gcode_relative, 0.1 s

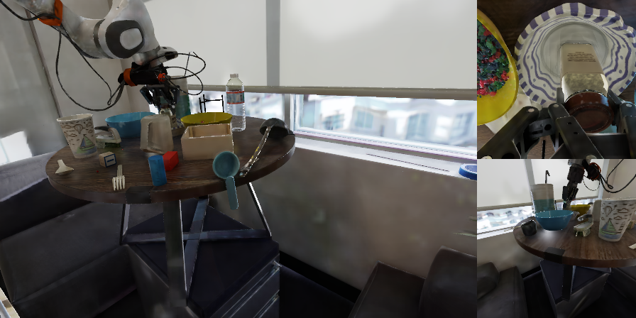R 648 119 84, 32 12 -94, -36 93 0, 44. Camera 70 -610 241, 75 55 -37, 58 -81 -5

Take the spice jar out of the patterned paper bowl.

G91 G1 X-0.5 Y0.6 Z13.3 A0.0 B0.0 C0.0 S4.0
